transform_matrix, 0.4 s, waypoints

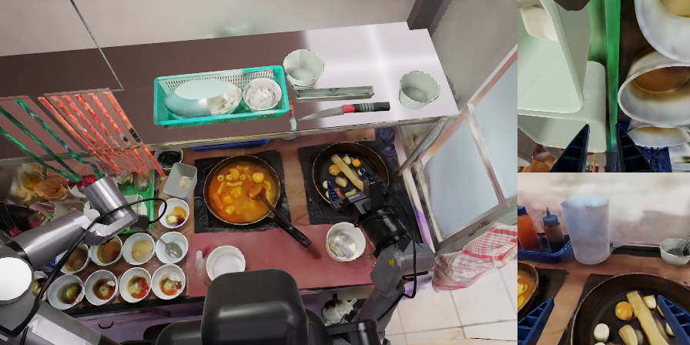R 434 -312 148, 91 27 -31, 27 -96 -5, 101. L 382 402 86, 14 45 -88, -99 4 -14, 24. Camera 49 -47 1089, 41 -2 -91, -9 -100 -2
right matrix: 0.307 0.268 0.913 0.434 0.037 -0.962 0.270 -0.312 0.951 -0.049 -0.305 0.148; gripper: 0.101
left matrix: 0.024 -0.990 0.142 0.382 -0.893 0.042 0.448 0.402 -0.450 -0.138 -0.883 0.086; gripper: 0.024

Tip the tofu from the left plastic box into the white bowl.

left matrix: 0.023 -0.990 0.141 0.384 -0.892 0.043 0.450 0.414 -0.451 -0.136 -0.882 0.070
